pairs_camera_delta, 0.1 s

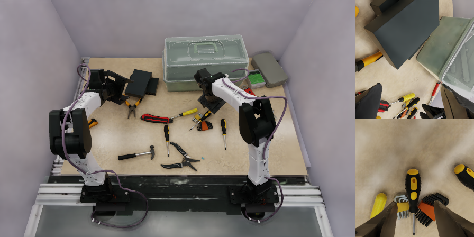R 156 -48 1055, 27 22 94, 67 65 -35, 49. L -235 -140 1039, 31 -29 91, 34 -86 -39, 82. Camera 975, 1 -48 -88

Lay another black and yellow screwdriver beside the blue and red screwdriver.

R: position x=+0 y=+13 z=+38 rotation rx=-0.2 ry=-0.7 rz=-1.0 grip=+1 | L: position x=+0 y=-1 z=+0 rotation rx=+0.3 ry=-0.1 rz=-0.1 grip=+1
